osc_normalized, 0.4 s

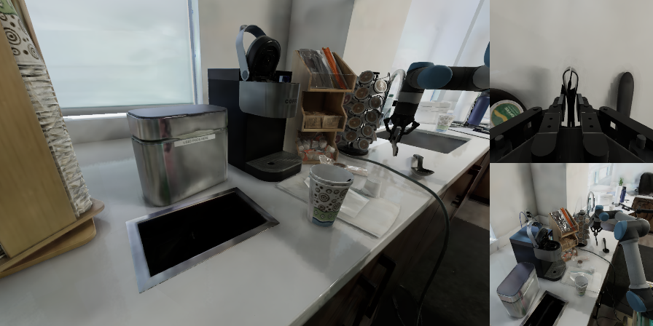R 576 -556 74, 0 3 -100, -92 -38 -1, 15. Camera 279 493 305, 74 -54 -40, -58 -81 3

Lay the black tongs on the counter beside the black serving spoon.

[-0.002, 0.001, 0.011, -0.010, 0.001, 0.003, 1.00]
